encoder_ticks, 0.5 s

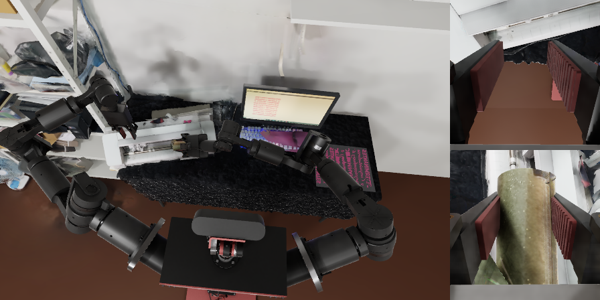R joints -21 94 43 -73 38 63 -26, 431 258 231, 34 62 -71, 84 14 53, 39. L joints 26 18 -41 -100 -95 95 -50, 442 483 261, 0 0 -100, -1 -100 0, 40. Camera -160 6 1352, 46 3 -89, 9 -100 2
1805,3115,2542,1215,2476,2766,1752,39,2342,2258,1584,911,962,3124,1479,40

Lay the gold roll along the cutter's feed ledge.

1790,3252,2540,1525,2427,2557,1625,31,2342,2258,1584,911,962,3124,1479,40
